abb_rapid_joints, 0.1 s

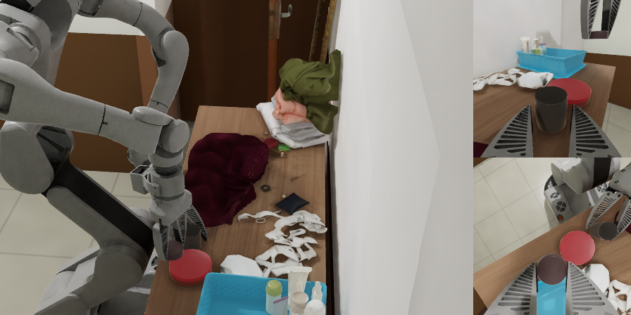R joints 67 -68 -156 -99 -8 43 59, 423 -378 154, -1 1 -100, 40 92 0, 54. L joints 13 22 127 -99 -59 -23 46, 423 -211 22, 61 -71 -34, -76 -65 0, 74. Camera 787 -1484 1261, -15 79 -59, 98 18 0
T_ROB_R: MoveAbsJ [67.5,-68.2,-156.0,-99.2,-8.2,43.2,59.3], vmax, fine, tool0;
T_ROB_R: g_MoveTo 54.1;
T_ROB_L: MoveAbsJ [13.0,22.4,127.0,-99.2,-59.3,-22.6,45.6], vmax, fine, tool0;
T_ROB_L: g_MoveTo 73.9;

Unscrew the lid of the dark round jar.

T_ROB_R: MoveAbsJ [68.1,-68.9,-156.1,-97.8,-8.5,44.8,59.8], vmax, fine, tool0;
T_ROB_R: g_MoveTo 40.3;
T_ROB_L: MoveAbsJ [13.3,25.2,126.3,-102.9,-57.2,-21.0,46.4], vmax, fine, tool0;
T_ROB_L: g_MoveTo 75.0;
